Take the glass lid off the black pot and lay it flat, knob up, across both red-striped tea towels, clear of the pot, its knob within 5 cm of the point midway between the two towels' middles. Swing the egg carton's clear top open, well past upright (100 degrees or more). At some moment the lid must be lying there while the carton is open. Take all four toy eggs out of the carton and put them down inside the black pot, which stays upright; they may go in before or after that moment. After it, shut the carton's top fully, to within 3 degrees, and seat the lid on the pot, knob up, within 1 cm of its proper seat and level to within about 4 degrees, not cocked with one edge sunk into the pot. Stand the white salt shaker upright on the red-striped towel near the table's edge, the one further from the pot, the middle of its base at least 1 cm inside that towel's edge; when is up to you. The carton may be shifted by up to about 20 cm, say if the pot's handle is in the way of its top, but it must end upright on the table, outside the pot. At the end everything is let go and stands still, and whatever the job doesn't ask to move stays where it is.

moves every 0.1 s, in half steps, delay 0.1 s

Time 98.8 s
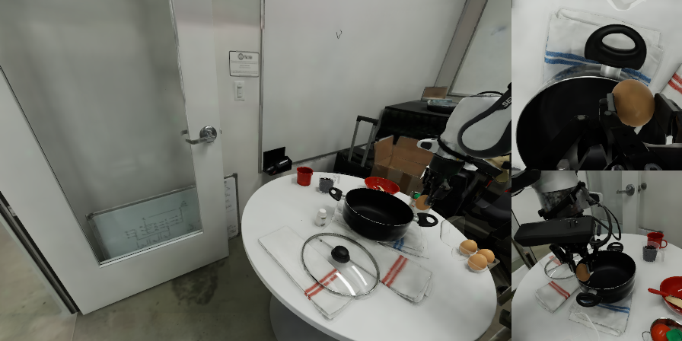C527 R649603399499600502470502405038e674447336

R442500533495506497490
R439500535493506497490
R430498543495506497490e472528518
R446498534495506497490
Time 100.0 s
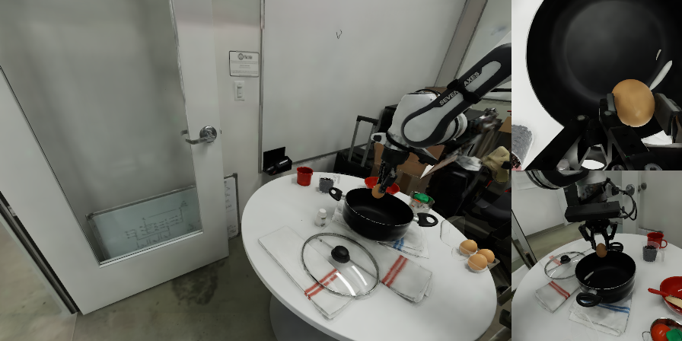C527 R620605419498600501468501405038e663460344

R461542526497504494490
R473562520497504496490
R478580517497504494490
R484562513
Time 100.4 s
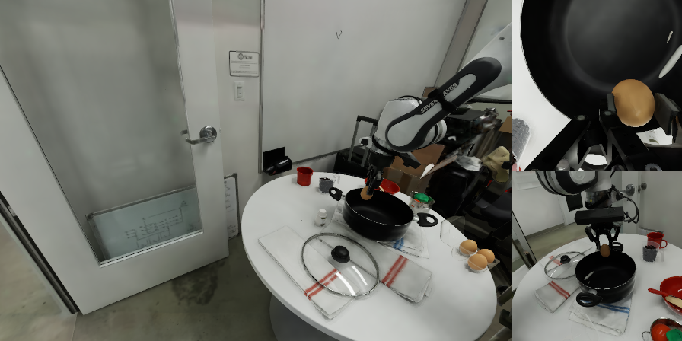C527 R614612423498600501468500405038e659469347

R488568512
R491568509
R495568509
R497558509
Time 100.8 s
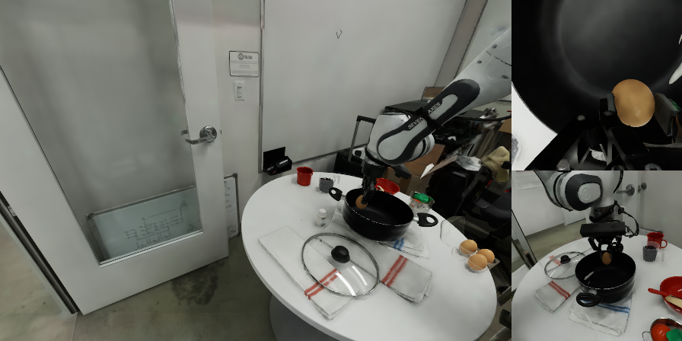C527 R612623423499600499468499405038e656478351

R497552509
R497542509
R499532506
R499524506
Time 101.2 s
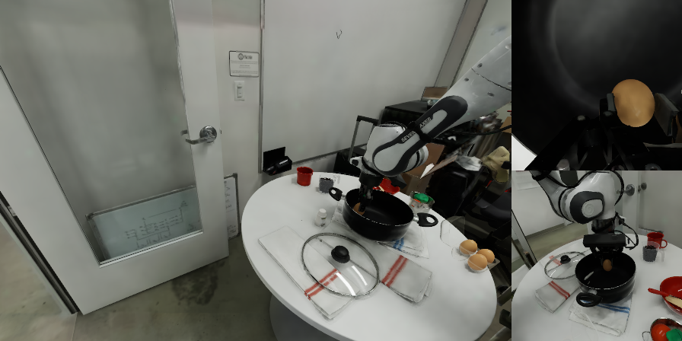C527 R612632424499600499468498405038e655486353

R499516506
R501512504
R500510502
R502512500
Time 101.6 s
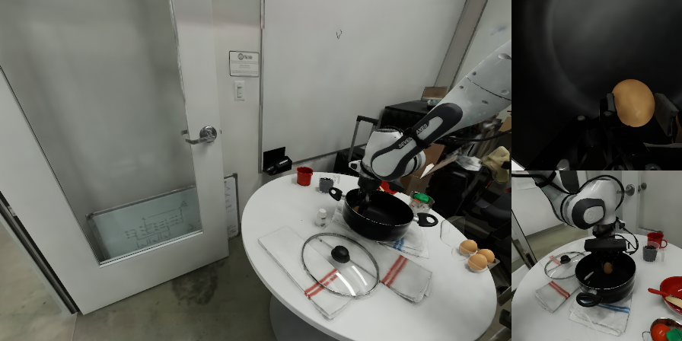C527 R612636424499600499468498405038e655489354

R504512497
R504510499
R502504500
hold
